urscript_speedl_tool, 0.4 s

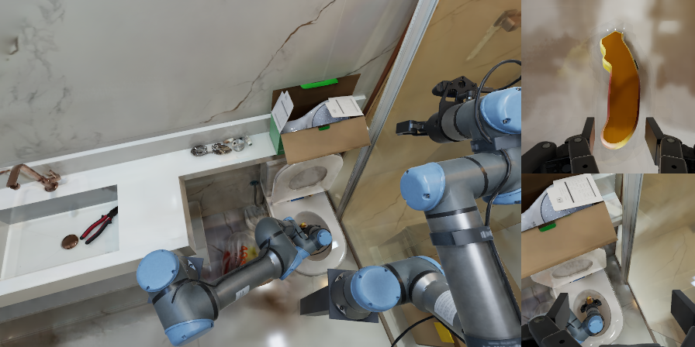R 436 599 456, 6 86 50, 100 -1 -10, 87. L 306 1641 516, -15 88 44, -97 -4 -26, 47. Camera 1046, 2 88 48, 100 -2 0

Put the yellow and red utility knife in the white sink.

speedl(in_tool([0.000, 0.000, 0.000, 0.00, 0.00, 0.00]), a=5) # right
rq_move(2) # right
speedl(in_tool([-0.001, 0.000, 0.010, 0.00, 0.00, 0.00]), a=5) # left
rq_move(118) # left
